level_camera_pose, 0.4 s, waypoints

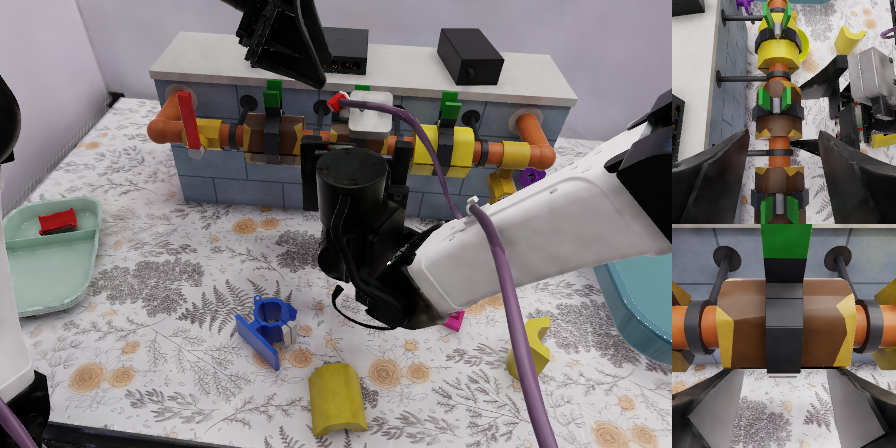R 39 357 470, 8 3 100, 100 -1 -8, 70. L -8 216 483, 90 43 -8, -8 -3 -100, 59. Camera 519, 3 69 72, 100 -4 0
R510589368508503600600499492070 L498554371590543492492497400059

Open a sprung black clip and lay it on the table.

R510589369506494600600498494030 L502557372590544493494497400060
